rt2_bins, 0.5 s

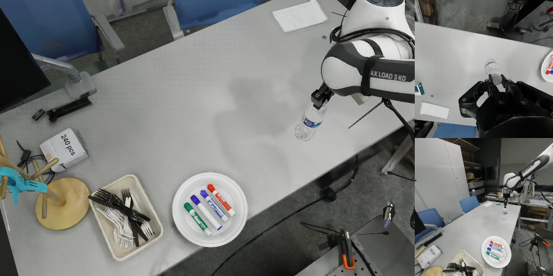R 529 -262 207, 0 1 -100, -15 99 1, 30. Camera 277 276 934, 40 -24 -89, -53 -85 0

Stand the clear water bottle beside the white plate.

0 122 179 129 128 128 128 255
